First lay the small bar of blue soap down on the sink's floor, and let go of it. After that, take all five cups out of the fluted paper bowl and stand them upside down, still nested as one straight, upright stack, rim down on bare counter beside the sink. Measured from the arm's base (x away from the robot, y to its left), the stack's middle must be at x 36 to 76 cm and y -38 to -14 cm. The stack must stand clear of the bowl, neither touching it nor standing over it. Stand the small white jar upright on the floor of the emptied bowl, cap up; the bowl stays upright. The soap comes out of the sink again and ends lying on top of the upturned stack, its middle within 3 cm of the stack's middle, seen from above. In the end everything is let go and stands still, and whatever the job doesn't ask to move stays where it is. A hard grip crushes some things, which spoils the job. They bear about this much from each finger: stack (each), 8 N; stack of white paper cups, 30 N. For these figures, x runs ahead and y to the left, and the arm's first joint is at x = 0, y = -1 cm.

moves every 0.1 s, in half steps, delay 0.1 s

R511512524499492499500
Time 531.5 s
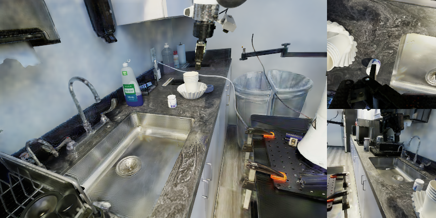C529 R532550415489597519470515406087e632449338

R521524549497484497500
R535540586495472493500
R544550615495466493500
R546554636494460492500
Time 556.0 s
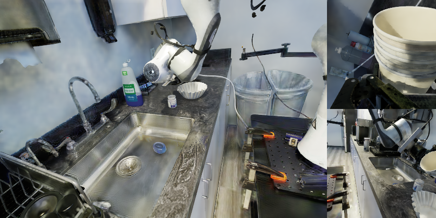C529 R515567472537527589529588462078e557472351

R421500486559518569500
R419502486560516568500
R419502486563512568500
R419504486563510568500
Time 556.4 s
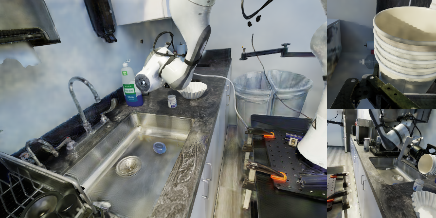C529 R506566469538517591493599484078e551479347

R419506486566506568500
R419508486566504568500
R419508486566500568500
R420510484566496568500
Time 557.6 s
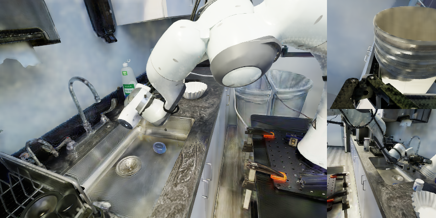C529 R483570463539479589415529544078e535517341

R446570489544480540500
R454576491532484527500
R461578492523488516500
R466570490516490509500
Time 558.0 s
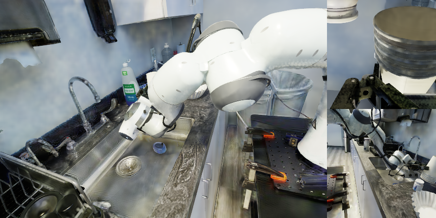C529 R480578462539470587410505542078e534532344

R468564490512490505500e512580540
R470558489509492505500e513568539
R473554489507492504500
R473544491506492503500
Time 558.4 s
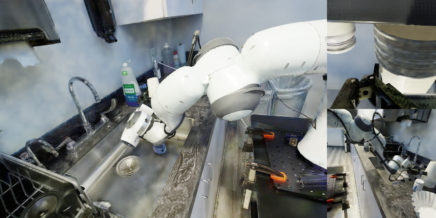C529 R479586462539468586409502542078e535541348

R474536490507490501500
R474530487507490501500
R474524484506490500500
R474520484506490500500
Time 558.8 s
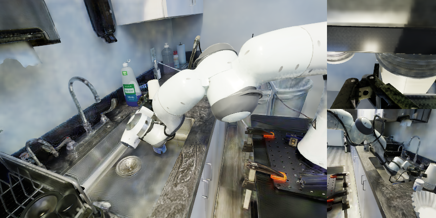C529 R479589463540468586409501542078e536544351

R475518486506490500500
R478518486506492500500
R480518487507492498500
R481518488506492500500
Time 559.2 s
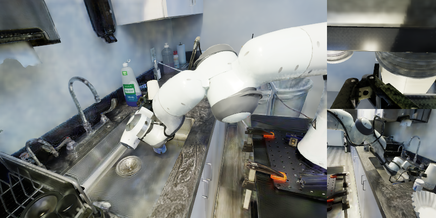C529 R477589462539468586409501542078e536545351

R488514492506494500500
R493508496
R496502502
R497502503
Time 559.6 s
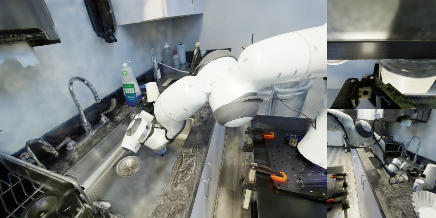C529 R476591461537465586408500539078e537548351

R497502503
hold
hold
R499502501499500499508
R499502501499500499508
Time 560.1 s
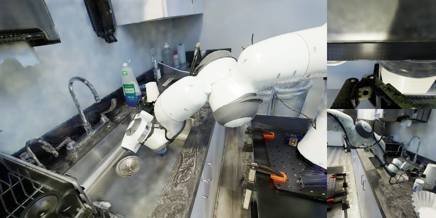C529 R476591461537465586408499539079e537549352

R499502501499500499507
hold
hold
hold
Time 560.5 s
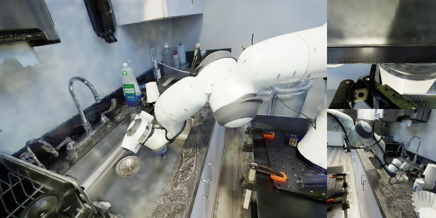C529 R475591461536465586408500539086e537549352

hold
hold
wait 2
R496494486
R492488474
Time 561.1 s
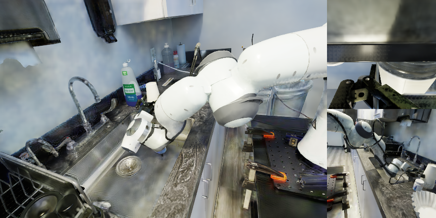C529 R475591461536465586408500539086e537549351

R485478454497500500500
R480468439496498499500
R487462431487494494500
R498462434478490488500e479352416
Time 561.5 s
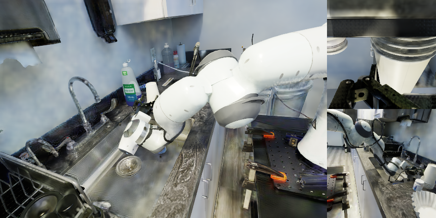C529 R471589456534465587407501536086e536546349

R517468445461480478500e488298406
R532476456447470469500
R552486466433462461500
R583498468425462454500
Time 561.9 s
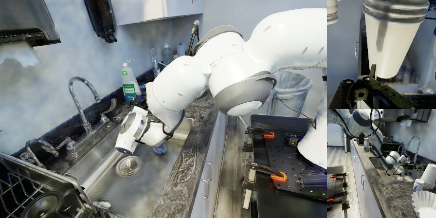C529 R461581450516477596403515519086e535524339

R628522475421464444500
R658544484419464440500
R665552485418462439500
R640540473418458445500
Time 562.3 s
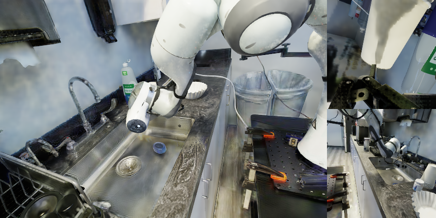C529 R467580452496505600408538495086e541497336

R606520461418454450500
R584506458420454454500
R576500461421452456500
R568500464429456460500
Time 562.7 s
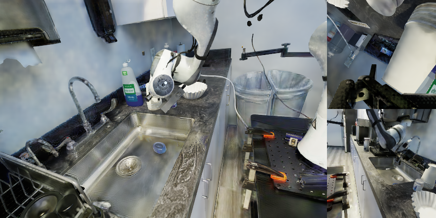C529 R480583453483545588425552459086e554476345

R552500463446464470500
R543506461455472475500
R532512456462474479500
R527520455462476479500
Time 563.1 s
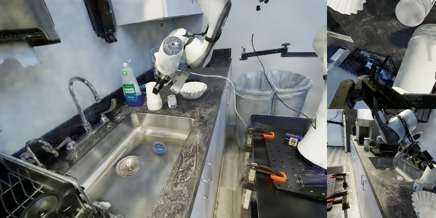C529 R487581455479569569442548434086e565466356

R530514457461474478500
R534512463462476479500
R538504461458472478500
R544502467459472474500
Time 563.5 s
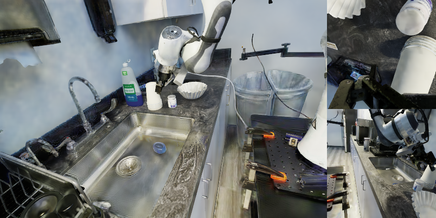C529 R489583455479582554455541421086e572464365

R542500460459472474500
R545504457449464467500
R546508458440458462500
R539512463440458462500
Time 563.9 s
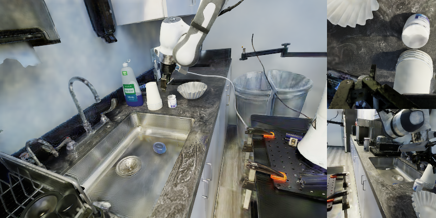C529 R495583456485593533471528409086e581462373

R528516469442460466500
R510522471455470475500
R496532472465478482500
R487532469478486488500
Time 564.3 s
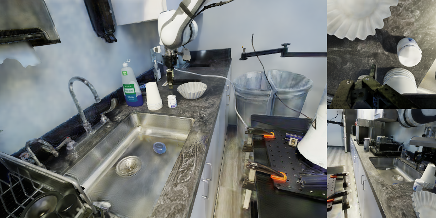C529 R502583456496600508490508401086e583464379

R487526467485492492500
R488518465490496493500
R493510464491498495500
R497506465491498495500
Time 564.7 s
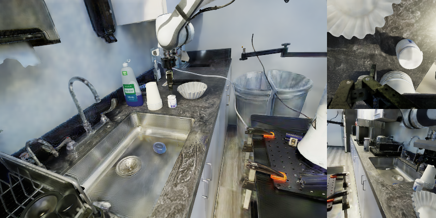C529 R501586456498600504494503400086e581467382

R497506465491498495500
R497506470493498496500
R498504482
R500502492
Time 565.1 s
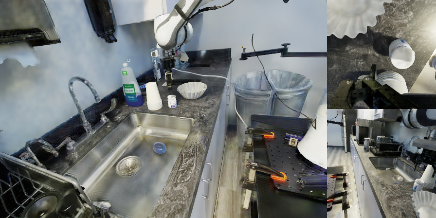C529 R500586452500600500495500400086e581467382

hold
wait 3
R500518500
R500534500
R501556499
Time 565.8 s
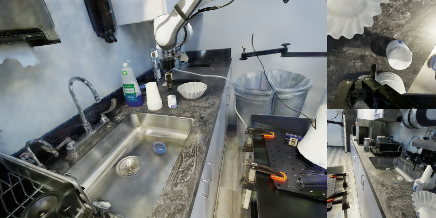C529 R500587451500600499495499400086e581467382

R499572501
R497576503
R497576506
R499564507
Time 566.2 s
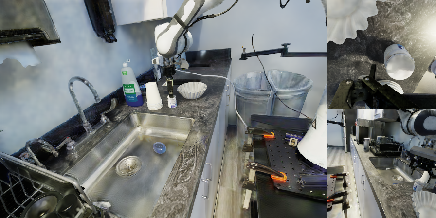C529 R500596450501600497495497400086e579471385

R500550508507500501500
R502534510507500501500
R502522510507500501500
R502512513508500500460
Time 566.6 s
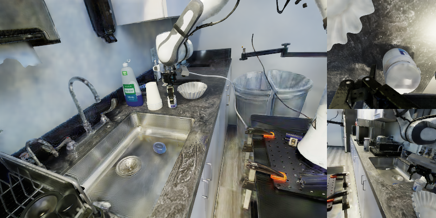C529 R500604450500600496495496400086e576474388

R502504513508500500460
R502502513508500500460
R502502513508500500460
R502502513508500500463
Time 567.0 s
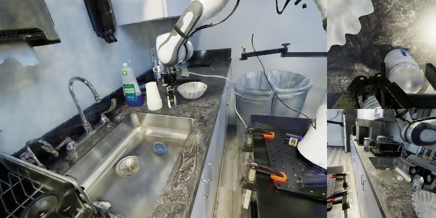C529 R500605450500600496495496400057e576474388

R505502510508500500473
R503502506506500500477
R504504501503502500477
R506504497501502499477
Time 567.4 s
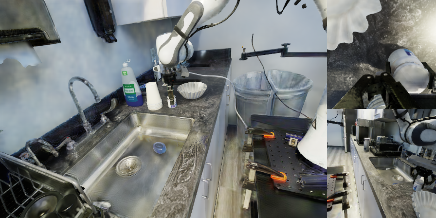C529 R500605452500600499495499400048e576474388

R506504497
R506504497
R506504497
R506504497
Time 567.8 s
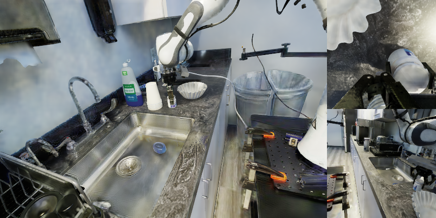C529 R500605452500600500495500400048e576474388

R506504497
R506504497
R506504497
R506504497
R506504497
R506504497
R506504497
R506504497
R507480495
R507458495
R516424501500504500490
R524390506500508500490
R553376521499514499490
R578374533496520499490
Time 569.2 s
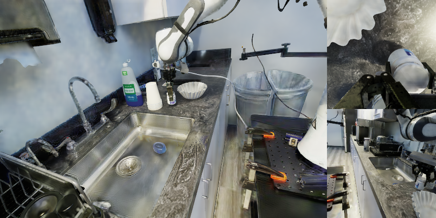C529 R500598454499600502493502400048e578472386

R606402553494526500490
R622432565492528500490
R625472570492530500490
R621502572490528502490
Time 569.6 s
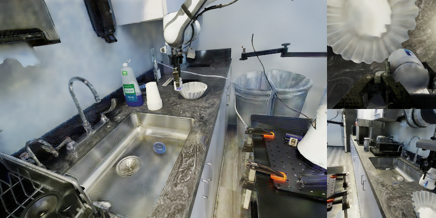C529 R515585466501600504480504402048e585466384

R596532557492524503490
R573554547492518503490
R537568531493512505490
R514574518493506507490
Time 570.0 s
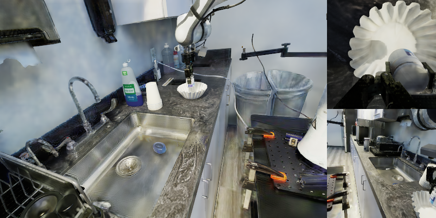C529 R532589477503600502467503406048e589467388

R495564509493502507490
R487550502496500507490
R485538502496500507490
R486530504496500507490
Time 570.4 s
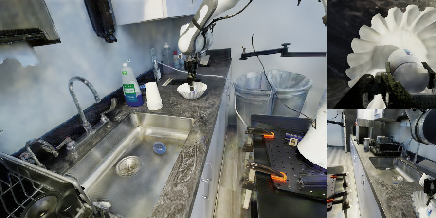C529 R534600478503600501465502406048e587471392

R487522502496500507490
R487514502496500507490
R489506503496500507490
R489498503496500507490
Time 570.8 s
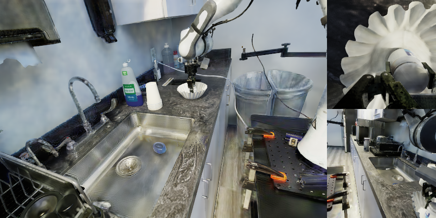C529 R534604478503600501465502406048e586473394

R489498503496500507490
R489498503496500507490
R489498503497500506490
R489498503
R492498503
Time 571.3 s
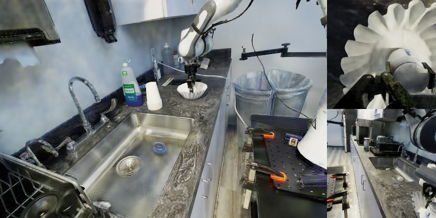C529 R533604478501600501465501406048e586473394

R493498502
R496498499
hold
hold
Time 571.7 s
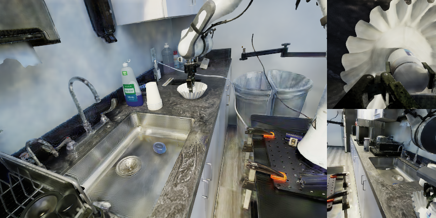C529 R532604479500600501465501406048e586474394

hold
hold
hold
hold
R503500500499500499519
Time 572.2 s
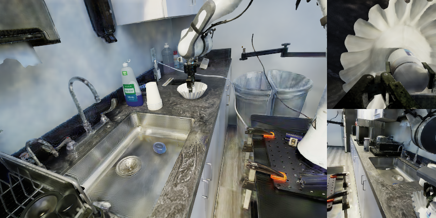C529 R532604479500600501465500406048e586474394

R501500499499500499519
R501500499499500499519
R501500499499500499512
hold
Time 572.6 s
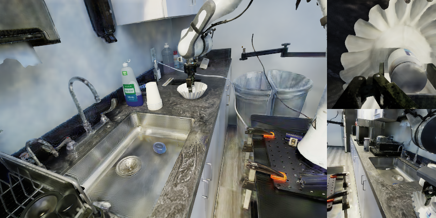C529 R532604478500600500465500406066e586474394

hold
hold
hold
hold
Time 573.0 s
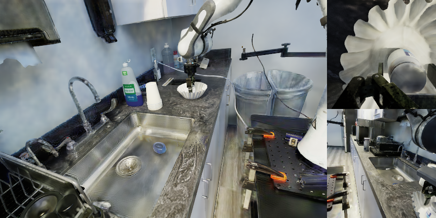C529 R532604478500600500465500406068e586474394

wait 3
R500478500
R500456500
R495426493
R492402482
R475398456500504500500
R461402433500508500500
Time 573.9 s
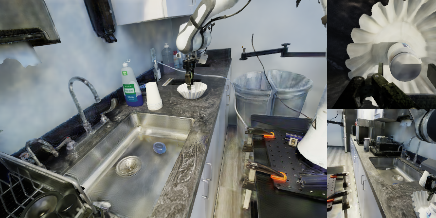C529 R530594478500600500466500406068e587471391

R441432401500512500500
R427462375500514500500
R418496358501516499500
R418516353501516499500
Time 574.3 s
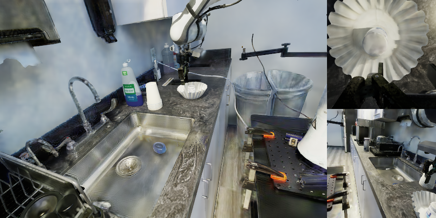C529 R520586467499600499463499407068e587466385

R418530358503518500519
R420538368506518500519
R423544374506518500516
R423550379507518501506
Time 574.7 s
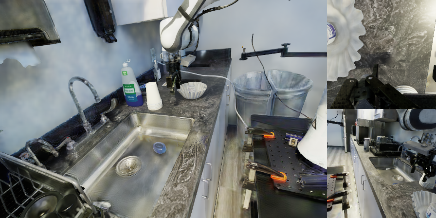C529 R503591443500600497455497411087e581465379

R421560385507516501500
R419570389508516500500
R421582393508516500500
R420590398507518501500
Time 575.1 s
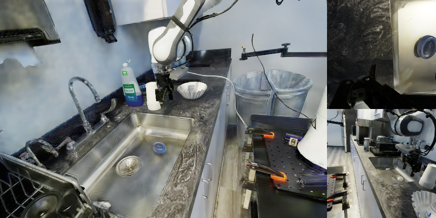C529 R492599427500600497450497413087e575467376

R426602409507518501500
R429612420507518501500
R441612443507516501500
R450610460507514501500
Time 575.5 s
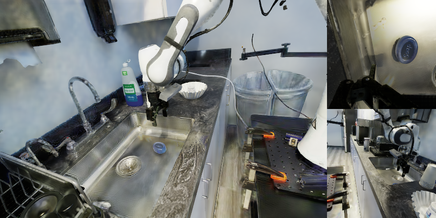C529 R481613410501600497444498418087e565474375

R465588485507510501500
R477566501507508501500
R485538513509506502500
R491516516509504502500e481512485
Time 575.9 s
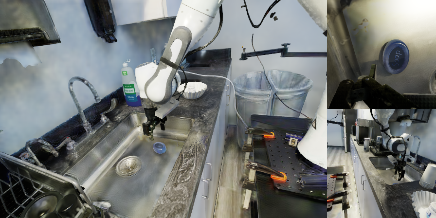C529 R477626405501600496440497420087e558482376

R492504515509504502500e488502481
R495498509509502502500
R494498503506502503500
R496498502506504503500
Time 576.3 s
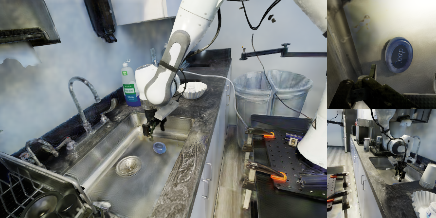C529 R476628407501600498440499420087e556484375

hold
hold
R504500498
R507500498
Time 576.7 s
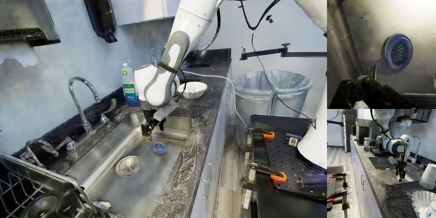C529 R475628407500600500439500421087e556484374

R507500498
R506500500
R504498498
R501496499
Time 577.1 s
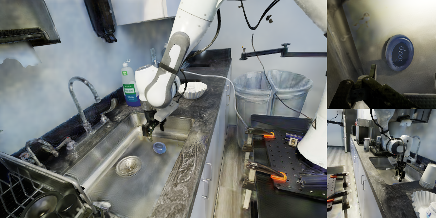C529 R476628407500600500438500421087e555484374

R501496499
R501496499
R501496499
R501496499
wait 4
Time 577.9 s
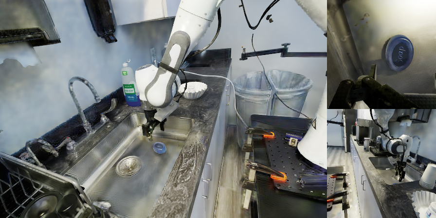C529 R476628407500600500438500421087e556484374

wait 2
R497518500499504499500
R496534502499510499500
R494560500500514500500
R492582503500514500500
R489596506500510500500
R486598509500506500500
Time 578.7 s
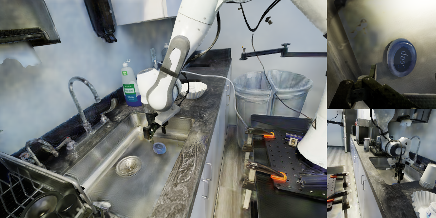C529 R477635405500600499433499426087e554487375

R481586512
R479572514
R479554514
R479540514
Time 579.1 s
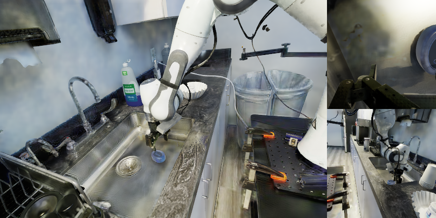C529 R478643405501600498432499426087e551493376

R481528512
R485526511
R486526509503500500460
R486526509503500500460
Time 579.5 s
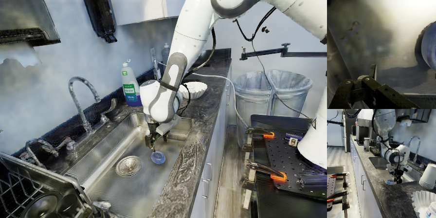C529 R476644406500600499432499426086e550495376

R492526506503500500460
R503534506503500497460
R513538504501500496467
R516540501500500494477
